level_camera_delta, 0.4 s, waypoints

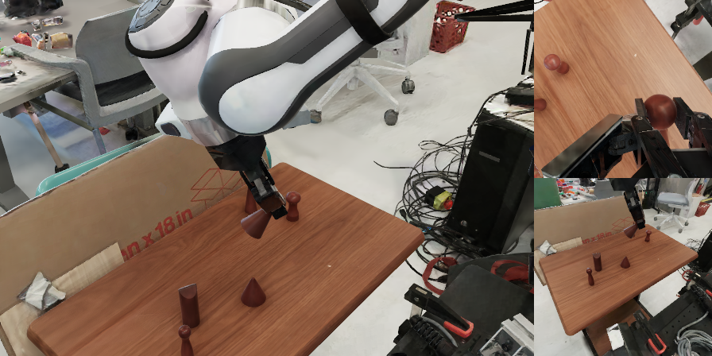R 11 532 679, 39 90 17, 28 6 -96, 31. Camera 703, 0 58 81, 100 0 0

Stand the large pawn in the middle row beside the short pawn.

R483516570514466455469
